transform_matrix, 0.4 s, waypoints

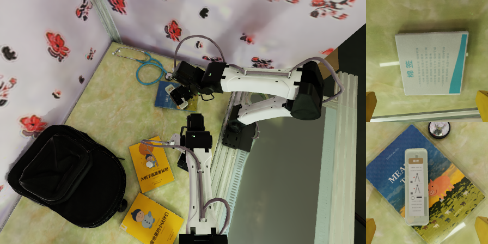R 260 -352 120, 41 -26 -87, -53 -85 -1, 92. L 145 -115 68, 1 1 -100, -13 -99 -1, 92. Camera 148 -12 766, 11 -30 -95, -94 -33 0
right matrix: 0.737 -0.534 0.414 0.260 -0.469 -0.845 -0.256 -0.352 0.486 -0.005 -0.874 0.120; gripper: 0.092
left matrix: 0.992 -0.126 0.009 0.145 -0.126 -0.992 0.009 -0.115 0.008 -0.010 -1.000 0.068; gripper: 0.092

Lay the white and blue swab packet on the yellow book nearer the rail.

right matrix: 0.741 -0.535 0.406 0.253 -0.466 -0.845 -0.261 -0.351 0.483 0.004 -0.876 0.119; gripper: 0.093
left matrix: 0.997 -0.072 -0.010 0.143 -0.072 -0.997 0.012 -0.114 -0.011 -0.011 -1.000 0.062; gripper: 0.093
